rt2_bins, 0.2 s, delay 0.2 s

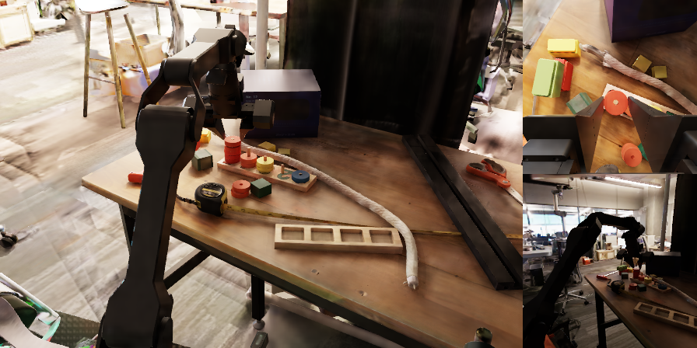R 514 154 73, 39 13 -91, 34 -94 1, 33. Camera -299 -334 519, 77 40 -50, 46 -89 0

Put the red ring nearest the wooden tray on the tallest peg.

0 128 128 128 128 128 127 177
